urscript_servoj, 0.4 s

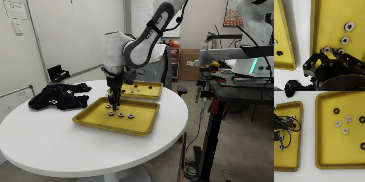R joints 30 66 -8 -78 6 144 20, 649 271 18, 3 -5 -100, -4 100 -5, 39. Camera 403 872 342, 21 -91 -36, -97 -22 -1
servoj([0.5196, 1.1509, -0.1363, -1.3689, 0.1065, 2.5194, 0.3491])
rq_move(136)

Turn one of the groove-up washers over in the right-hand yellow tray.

servoj([0.7366, 1.0222, -0.3652, -1.5769, 0.1025, 2.5579, 0.7459])
rq_move(139)
